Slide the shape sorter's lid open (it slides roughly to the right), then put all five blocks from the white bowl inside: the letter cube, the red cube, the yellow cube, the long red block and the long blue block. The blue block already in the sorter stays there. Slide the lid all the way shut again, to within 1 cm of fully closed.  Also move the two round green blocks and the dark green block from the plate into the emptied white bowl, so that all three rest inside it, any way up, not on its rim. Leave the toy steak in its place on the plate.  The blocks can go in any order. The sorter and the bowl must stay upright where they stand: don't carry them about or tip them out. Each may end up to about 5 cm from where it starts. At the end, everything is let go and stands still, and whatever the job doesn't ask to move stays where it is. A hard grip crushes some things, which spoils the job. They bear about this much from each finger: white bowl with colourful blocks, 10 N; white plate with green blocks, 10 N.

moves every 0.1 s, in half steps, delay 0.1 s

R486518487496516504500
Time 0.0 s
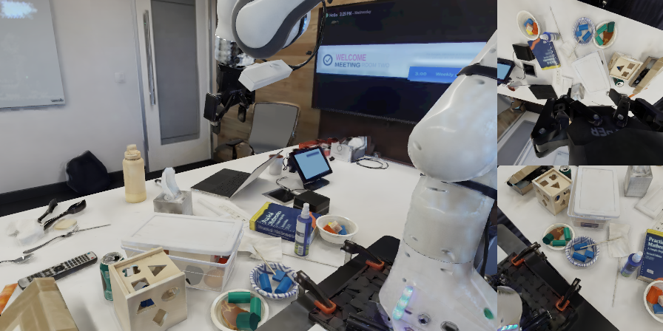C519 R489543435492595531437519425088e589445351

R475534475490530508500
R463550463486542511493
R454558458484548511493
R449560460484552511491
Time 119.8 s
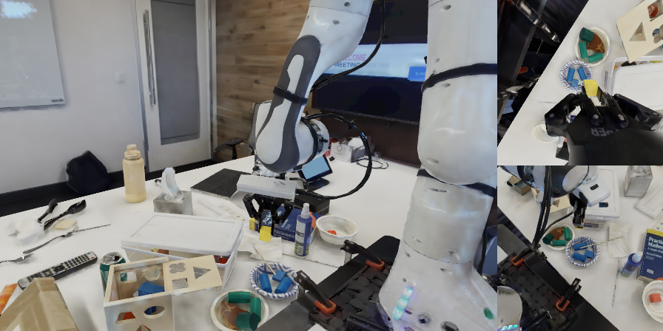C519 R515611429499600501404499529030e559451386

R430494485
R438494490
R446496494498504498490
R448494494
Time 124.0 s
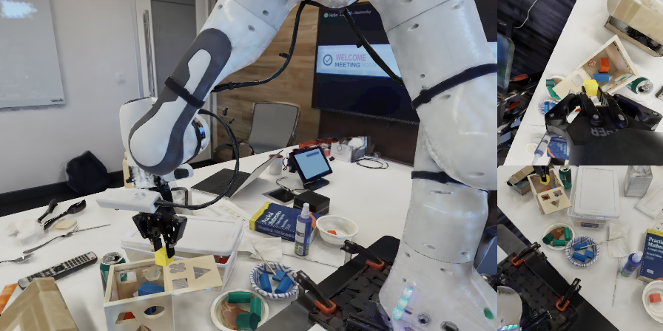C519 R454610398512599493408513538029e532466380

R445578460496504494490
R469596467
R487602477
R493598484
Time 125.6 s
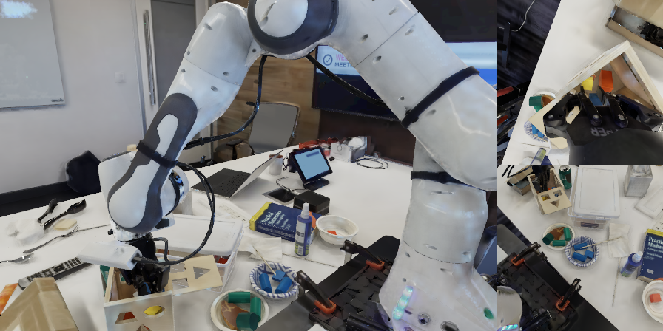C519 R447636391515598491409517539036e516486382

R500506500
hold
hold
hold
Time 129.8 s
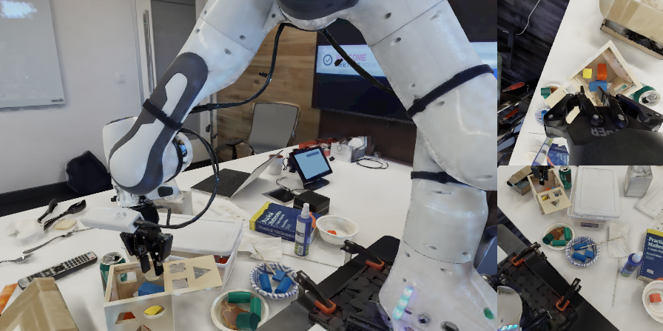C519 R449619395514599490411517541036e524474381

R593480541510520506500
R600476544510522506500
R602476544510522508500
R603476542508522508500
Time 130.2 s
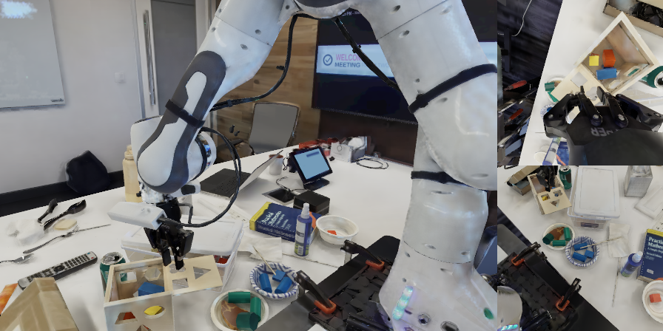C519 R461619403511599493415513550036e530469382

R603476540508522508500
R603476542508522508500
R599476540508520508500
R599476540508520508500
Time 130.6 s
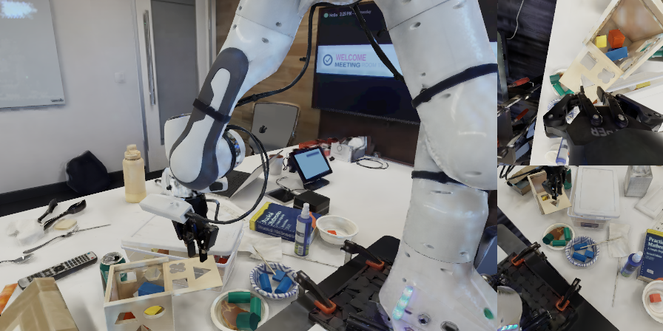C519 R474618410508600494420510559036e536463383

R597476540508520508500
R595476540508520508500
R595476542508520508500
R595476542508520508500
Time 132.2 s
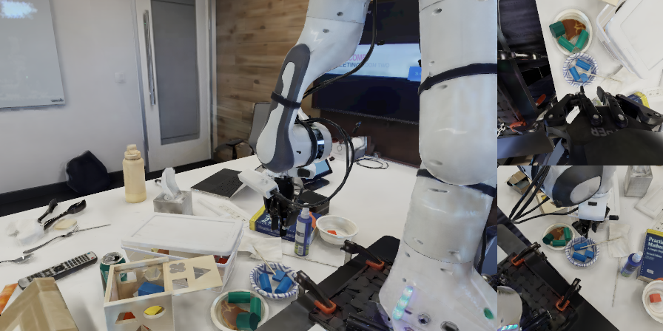C519 R525615436502600499449502586036e557454390

R584480543504518504500
R584482547504518504500
R584484549504520506500
R582486551504520506500
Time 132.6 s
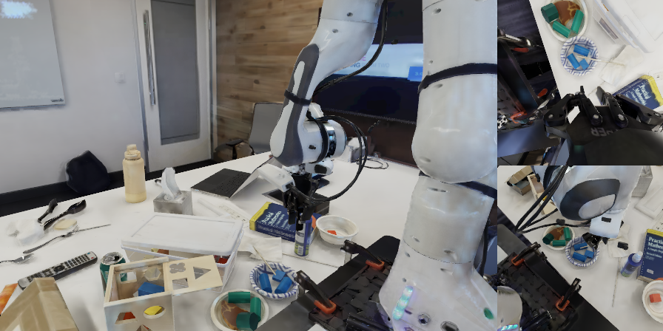C519 R540615444501600498460502592036e562453392

R580488553504520508500
R576490557504522508500
R572492561504522510500
R568498567502518508500
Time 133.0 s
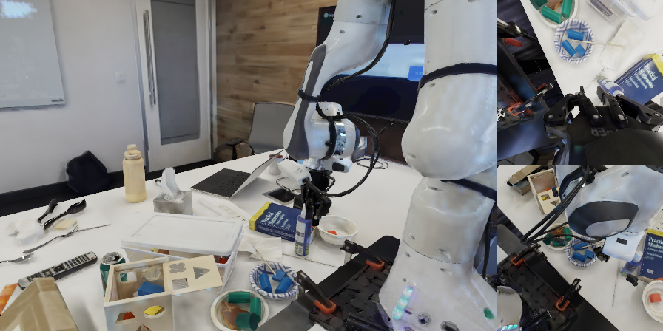C519 R553614451498600499472501596036e567453396

R565506570502516506500
R563512570500514506500
R557522572498512506505
R555528574496512506505
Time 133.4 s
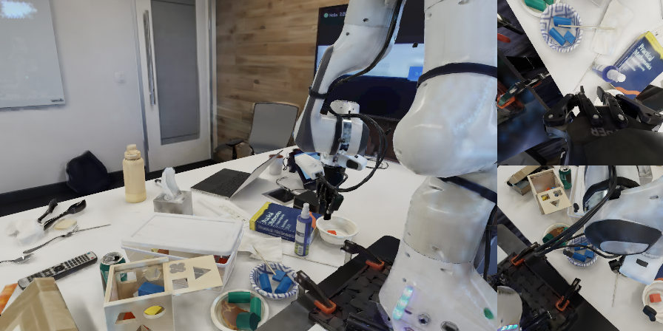C519 R563614459495600501481498598036e571454399

R551532578496512506500
R545538582496514506500
R539544586496516508500
R533548587496516508500
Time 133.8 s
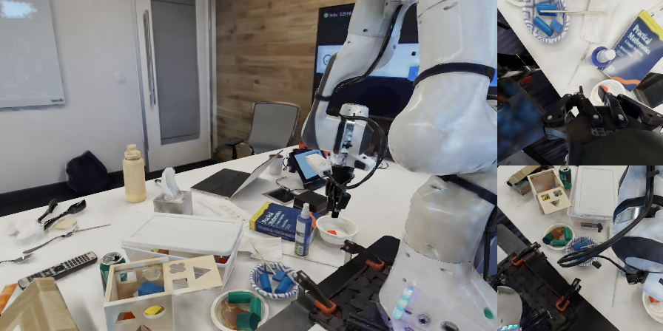C519 R573618471492600500490499599041e574459408

R533552587496516508506
R533556587496516508506
R531554583496516508505
R522542565496512506500
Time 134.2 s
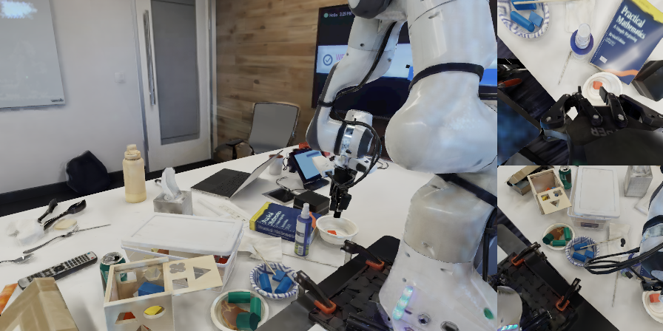C519 R579624482489599500500500600047e576466418

R520538555498508504500
R518534545
R517530539
R517526533
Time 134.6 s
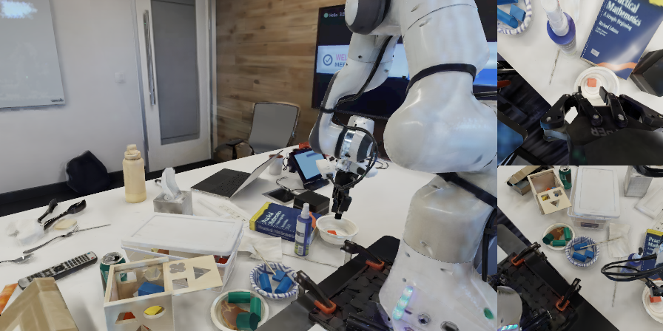C519 R583629489488599500505501600047e578472424

R515522529
R513518525
R509516522498498504500
R509514520
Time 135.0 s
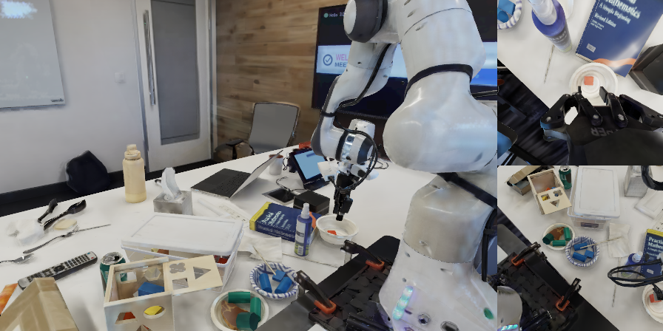C519 R585632492488599500505501600047e578475427

R509514518
R509512518
R505510514
R502506510
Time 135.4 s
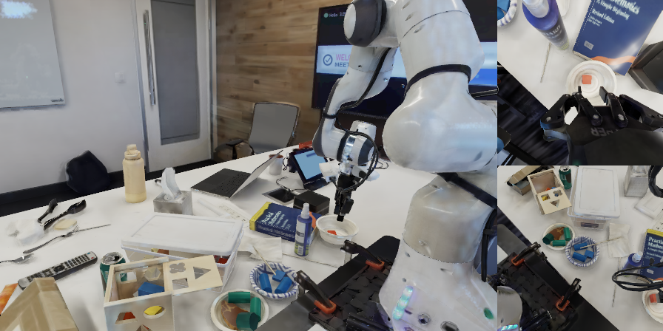C519 R587634494487599499506501600047e579477429

R500504506
R500502504
R500502504
R500500504
R500502504
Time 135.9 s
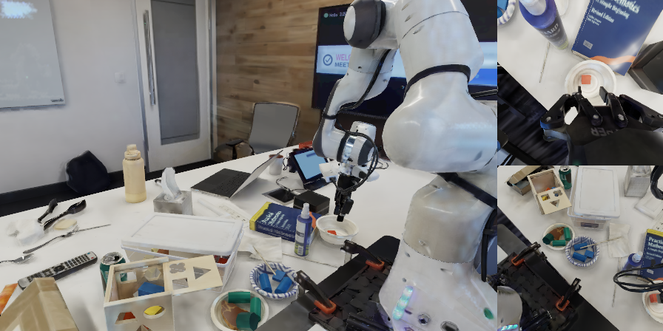C519 R587635495487599499505502600047e580478429

hold
hold
hold
hold
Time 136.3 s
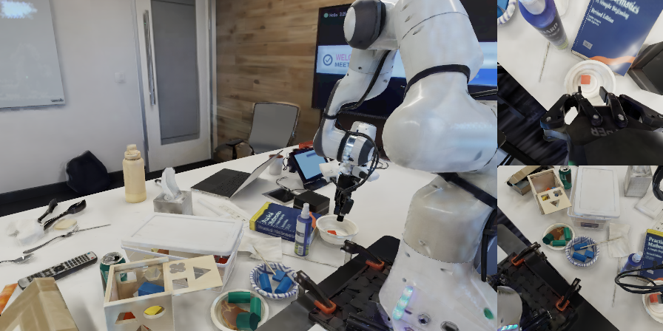C519 R587635495486599499504502600047e580479430

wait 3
R498520500502502500500
R496542500502504500500
R494562500
R496578504504504498500
R496584506504504498500
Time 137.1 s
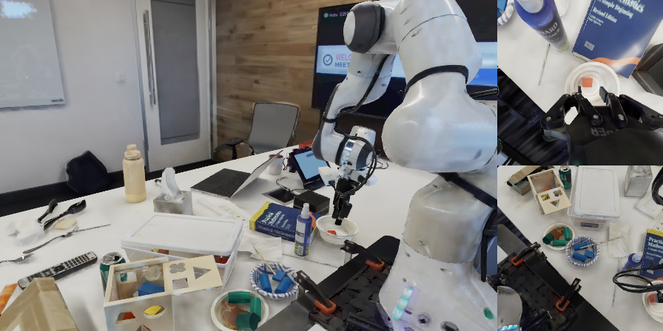C519 R585640494484599498506503600047e580482432

R496586510504504498500
R500572512504502496500
R501558514506502496500
R504536510506500496500
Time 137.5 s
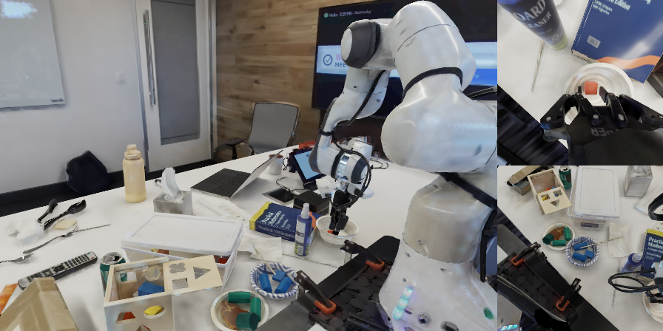C519 R584651494484599498507503600047e581490436

R504518506506500496500
R506506504504500496500
R506500506
R506500506
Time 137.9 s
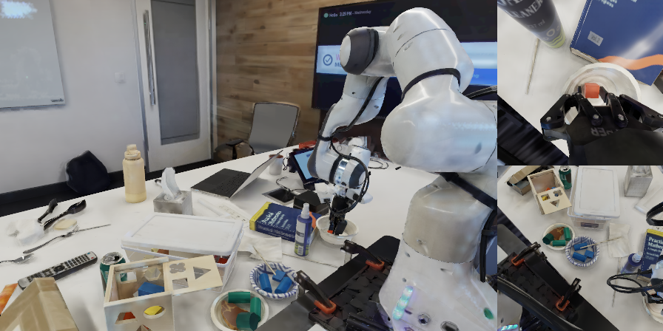C519 R583654494484599498507503600047e582493438

R506500504
R506500502504502496460
R506502500504502496460
R504502498502500498460
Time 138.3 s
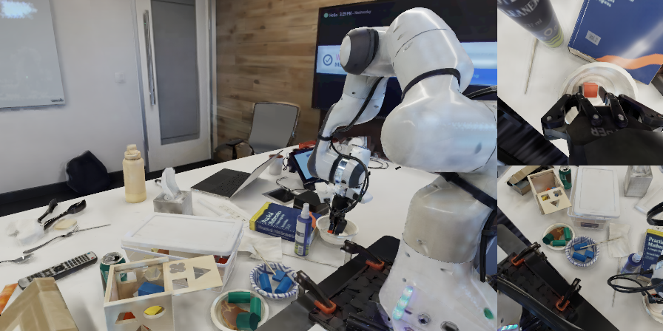C519 R584654495485599500507502600040e582493438

R502502496500500498465
R502502494500500500470
R500502494500500500470
R502502494500500500470
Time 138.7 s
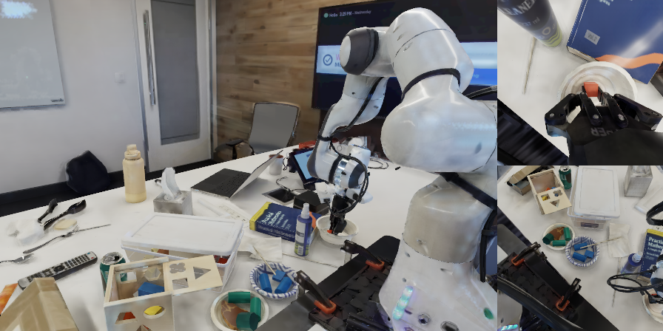C519 R584654495485599500507501600030e582493438

R500500494
R502500494
R502500494
R500500494
R502500494
R502500494
R502492490
R503484484496500500490
R503448482
R503412480
R495376464498496498490
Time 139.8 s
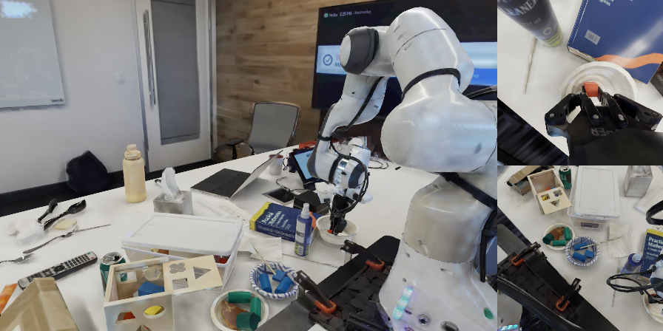C519 R584653495485599501507500600030e581491437

R484352445500494498490
R471372417498488498490
R464400395496484496490
R466428385496480494490
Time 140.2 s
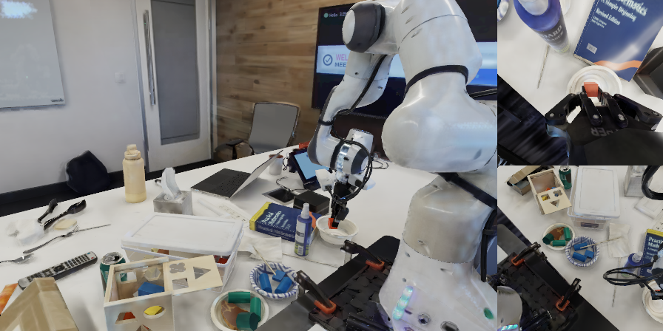C519 R582638491486599502504498600030e579480430

R470446385498478492490
R470456389500478492490
R468456395500478492490
R460456400502480494490
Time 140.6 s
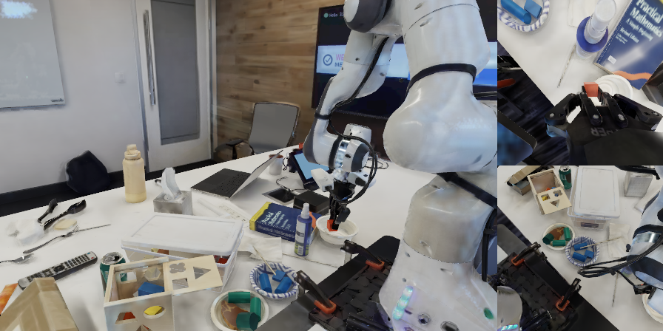C519 R577633476490599500494499600030e576471423

R453454406502480494490
R447456412502480494490
R441456418502482494490
R435458422502484496490
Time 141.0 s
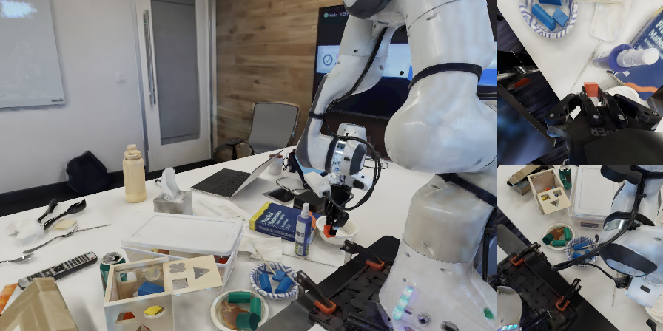C519 R570630463493600500484499599030e573466417

R431460425502486496490
R427462431502486496490
R424462435502482494490
R424464437502480494490
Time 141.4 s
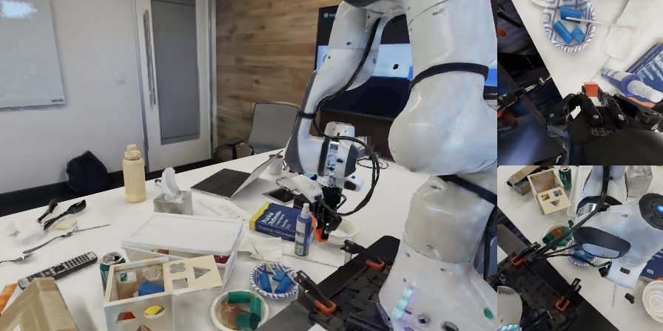C519 R560628452496600499473500596030e566462411

R422464441502480494490
R422466445502480496490
R424468449502480496490
R424468451502480498490
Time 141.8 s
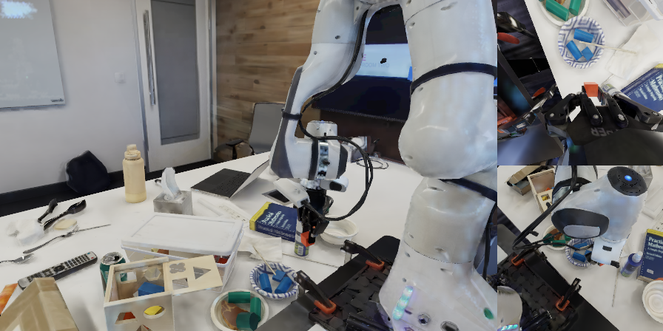C519 R548625444499600500462500593030e558460403

R422470451500480498490
R422470453500482500490
R418472453498482500490
R416472451498482502490
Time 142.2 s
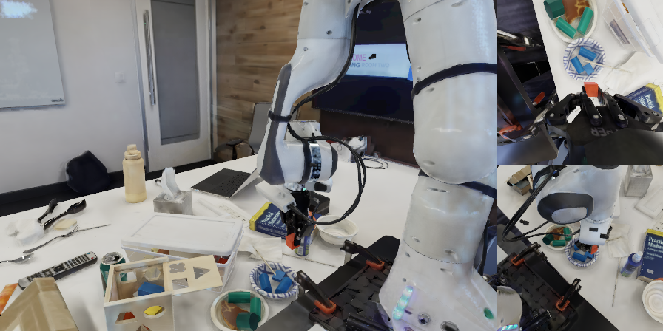C519 R535624437501600502452499587030e551459396

R418472451496484502490
R414474453496484502490
R414474455494484500490
R409474459494484500490
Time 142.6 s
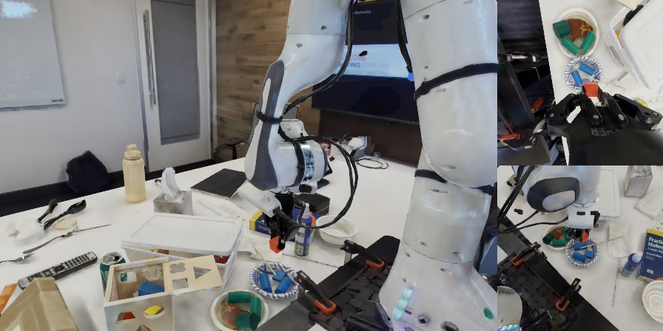C519 R523622430500600502443498582030e547458389

R409474459494484500490
R407474459496484500490
R411476459496484500490
R411476459494484496490
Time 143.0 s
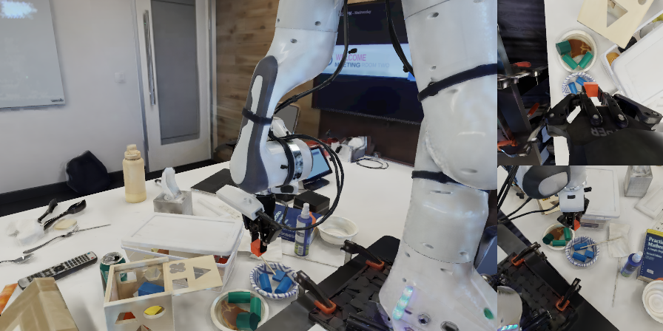C519 R510620424499600502435498576030e544458383

R411478461492484494490
R417480465494486492490
R439484478494490492490
R451488484496492492490
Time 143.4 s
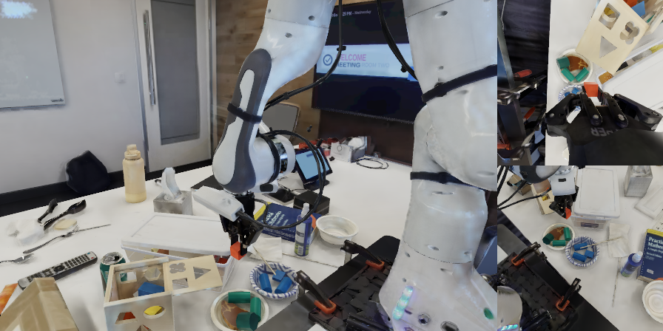C519 R497618417500600500428500569030e542458378

R460492489496494490490
R462494491496494490490
R466494491496494490490
R470494493498496492490
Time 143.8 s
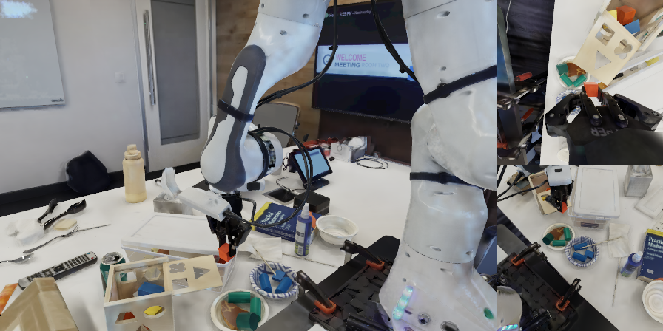C519 R490617413501600498424502565030e541458376

R476494497498498492490
R480494497498498492490
R482494497498498492490
R482494497498498492490
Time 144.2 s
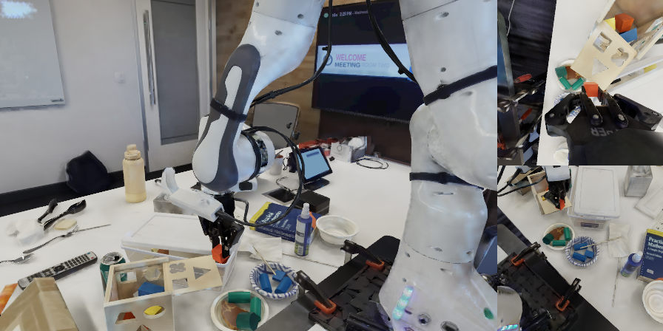C519 R486617412502600497423503563030e539459375

R484494497498498492490
R488494500500500492490
R492494502500500492490
R498494502500502494490
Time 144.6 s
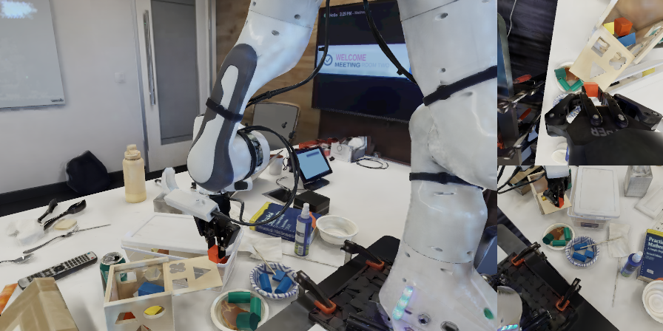C519 R484617411503600497421504562030e539459375

R500494504500502494490
R502494506500502494490
R500494506500502494490
R500494504
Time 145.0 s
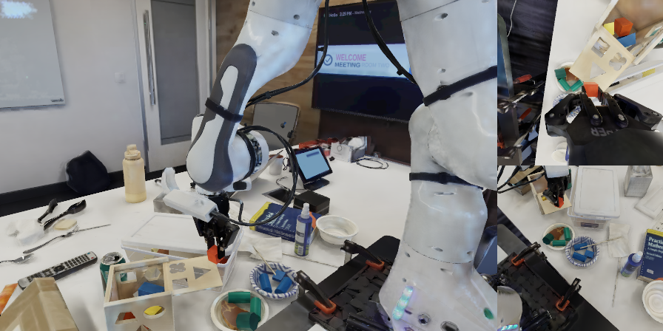C519 R484617411504600497422505562030e538460375

R498494502
hold
hold
hold
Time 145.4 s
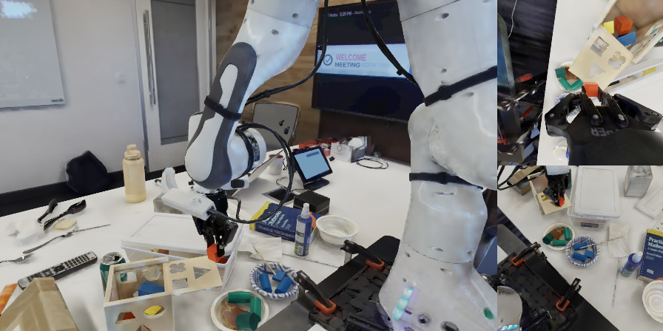C519 R484616412506600497422506562030e538459375

hold
hold
R476498487496494500490
R453496476494490498490
R427494465492484498490
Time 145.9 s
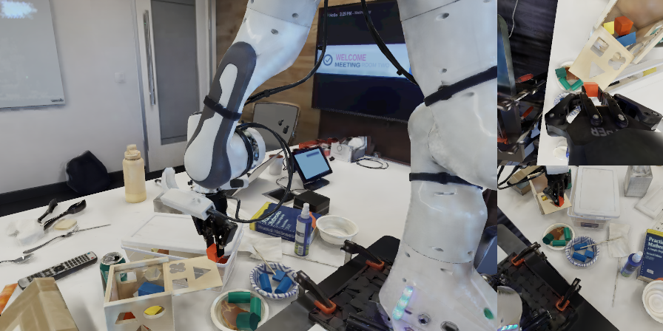C519 R483616411506600497422507562030e538460374

R413496459492482500490
R408500457490480500490
R409504459490480498490
R409504461490480498490
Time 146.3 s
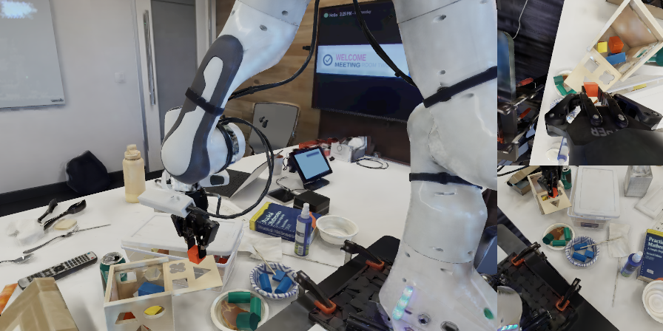C519 R471613405507599493417510556030e536461373

R409506463488478498490
R407506461488478500490
R407506461488478500490
R409518459486478499490
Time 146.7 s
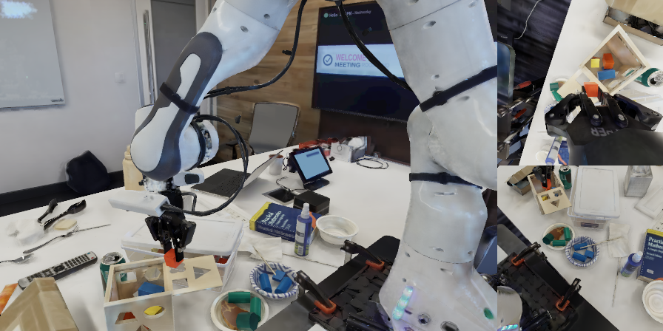C519 R460612400509599490414513549030e531465373

R412528457486476499490
R435556462488482502490
R457580468490488502490
R481592475492494502490
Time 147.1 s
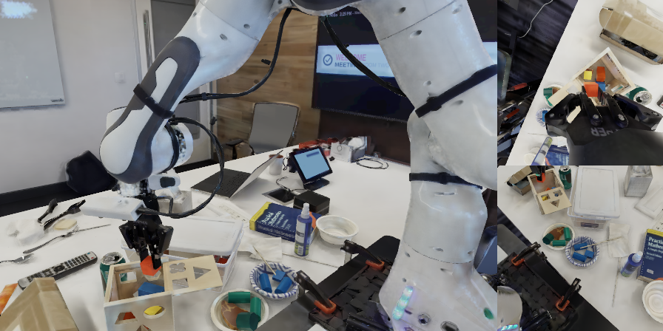C519 R448614393512598487409516539030e525471373

R491594482494496504490
R490584488494498506490
R486572489494498508490
R484564491494500508490
